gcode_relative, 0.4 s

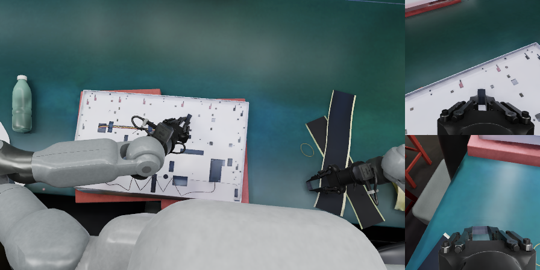R 214 -361 33, -19 49 -85, 94 35 0, 30. L 384 74 109, 61 -26 -75, -43 -90 -3, 14. Camera 115 -2 1073, 22 2 -97, 9 -100 0

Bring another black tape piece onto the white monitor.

T1 G91 G1 X10.4 Y26.3 Z11.8 A-0.1 B-0.7 C-3.2 S0.0
T2 G91 G1 X1.2 Y19.6 Z6.9 A0.1 B0.1 C-2.8 S0.0
